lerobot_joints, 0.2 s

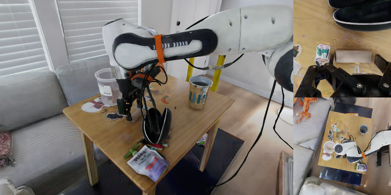R joints 11 42 4 -60 -2 91 7, 679 164 13, -19 -5 -98, -16 99 -2, 89. Camera 335 586 436, 48 -70 -53, -82 -57 1
{"j1.pos": 11.4, "j2.pos": 42.3, "j3.pos": 3.6, "j4.pos": -60.3, "j5.pos": -2.4, "j6.pos": 90.8, "j7.pos": 6.8, "grip.pos": 100}

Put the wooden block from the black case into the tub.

{"j1.pos": 11.4, "j2.pos": 42.1, "j3.pos": 3.5, "j4.pos": -59.2, "j5.pos": -2.0, "j6.pos": 89.4, "j7.pos": 7.5, "grip.pos": 100}
